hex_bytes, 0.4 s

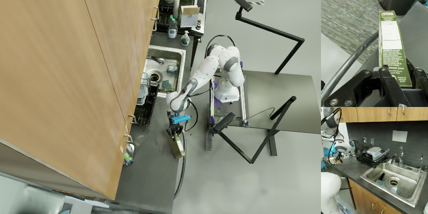R 122 1622 560, 12 60 -79, -87 -32 -37, 29. Camera 1856, 1 89 45, 100 -1 0

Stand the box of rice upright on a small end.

8928417908FF75B48BFF4
